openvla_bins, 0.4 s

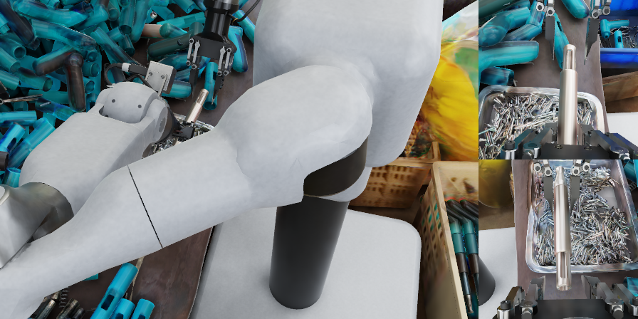R -72 -129 1199, -20 93 31, -95 -27 18, 41. L -105 -52 1147, 18 4 98, 95 27 -18, 21. Camera 992, 0 -57 -82

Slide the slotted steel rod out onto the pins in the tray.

126 134 125 128 128 128 121 128 128 128 128 128 128 0
